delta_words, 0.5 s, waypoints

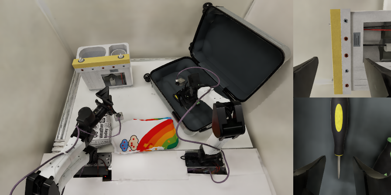R 218 891 513, -28 89 36, 80 1 59, 47. L -215 703 466, 54 1 84, -1 100 -1, 76. Camera 949, -2 85 53, 100 2 0

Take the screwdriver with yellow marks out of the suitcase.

R left 8 down 20 away 12 cw 1 close 5 L close 1
